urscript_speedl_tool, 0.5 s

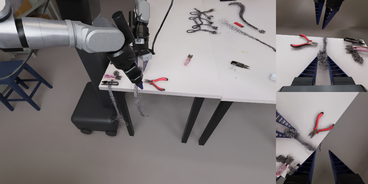R -41 493 457, 31 94 16, 48 -1 -88, 45. L -39 528 600, -7 53 -85, -100 -1 8, 34. Camera 552, -8 76 64, 100 10 0

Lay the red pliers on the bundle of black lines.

speedl(in_tool([0.051, -0.012, 0.018, -0.22, 0.00, 0.57]), a=5) # right
rq_move(141) # right
speedl(in_tool([-0.001, 0.002, 0.041, 0.00, 0.00, 0.00]), a=5) # left
rq_move(183) # left
